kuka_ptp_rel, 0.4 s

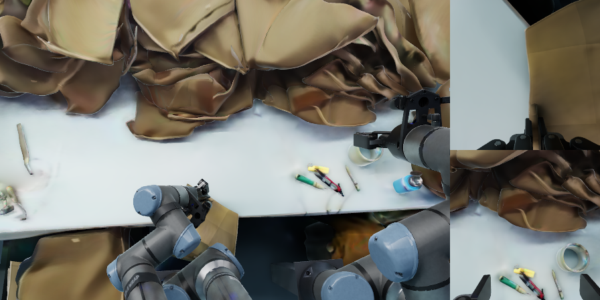R joints -71 -54 -113 -78 81 15, 373 -285 402, 44 -1 -90, 2 -100 2, 88. L joints -56 -71 -155 -54 63 167, 304 129 37, 13 -45 -88, -72 57 -40, 9. Camera 140 108 1096, 29 -5 -95, -6 -100 3

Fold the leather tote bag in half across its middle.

L: PTP_REL {A1 -2.48, A2 -1.38, A3 1.32, A4 1.28, A5 -0.22, A6 -2.79}
L: GRIP(0.2)
